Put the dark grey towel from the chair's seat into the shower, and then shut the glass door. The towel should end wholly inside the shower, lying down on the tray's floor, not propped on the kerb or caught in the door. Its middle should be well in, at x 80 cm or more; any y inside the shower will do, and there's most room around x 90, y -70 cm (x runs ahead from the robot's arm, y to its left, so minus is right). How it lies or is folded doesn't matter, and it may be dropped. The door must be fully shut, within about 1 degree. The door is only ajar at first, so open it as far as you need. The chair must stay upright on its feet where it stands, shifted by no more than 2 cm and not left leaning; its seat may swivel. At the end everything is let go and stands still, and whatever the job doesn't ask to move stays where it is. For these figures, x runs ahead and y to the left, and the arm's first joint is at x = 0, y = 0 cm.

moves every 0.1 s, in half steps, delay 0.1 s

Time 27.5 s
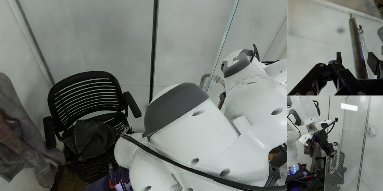C547 R591662396485586549405501470049e521568283

R486376427499506503500
R454372420494512502500
R428380422492518500500
R412406433490520501500
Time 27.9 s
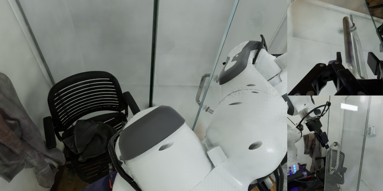C547 R590646387488587548403501475049e511572274

R409432444490518501500
R408454453490516501500
R412466458490516503500
R409468463490516503500
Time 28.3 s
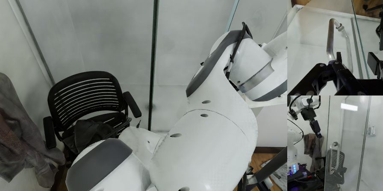C547 R578634379495590544401501486049e495580266

R408468466490516503500
R405468471490514501539
R402470476490514503539
R399472485492512502538
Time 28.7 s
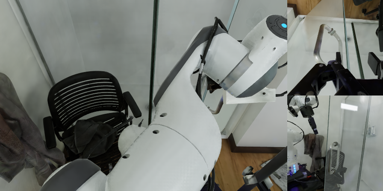C547 R566629374500592539400502496057e484587262

R395474493493512504525
R390478505496510508512
R387482512497510509500
R386488518497508509500
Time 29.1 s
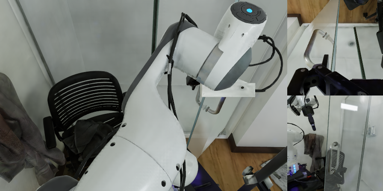C547 R553625373506594533400504505088e477594260

R389490522497506509500
R415494518499500511500
R420494519499500511500
R424494519500498513500
